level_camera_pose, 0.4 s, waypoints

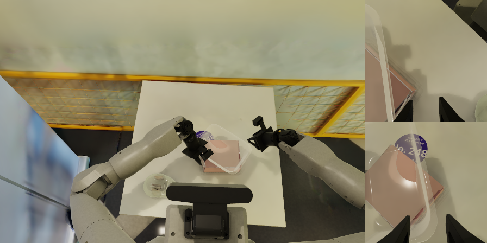R 298 1152 515, -48 79 39, 75 14 64, 34. L 68 1182 420, 38 81 -44, -73 -2 -68, 25. Camera 1391, -1 89 46, 100 2 0
R574788379452579539575514564034 L517796355538581456427498432025

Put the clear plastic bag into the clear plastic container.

R583778383431566529546510588036 L487800347501586449416473453024
